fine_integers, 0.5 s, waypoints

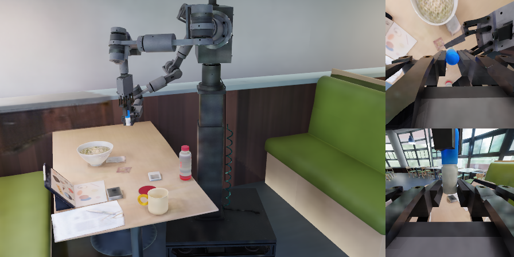R 502 -3 270, 9 99 -10, 100 -9 0, 26. L 504 7 335, 0 -10 -100, -47 -88 9, 20. Base. Camera 223 1920 934, -4 -94 -34, -100 4 0
50175,-258,26962,-13535,-12391,-12194,2568,50359,746,33517,29569,-7322,421,1993,0,0,0

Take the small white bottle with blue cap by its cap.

50192,-77,27174,-13469,-12396,-12234,2001,50334,691,33254,27905,-12321,626,1266,2,3,-3
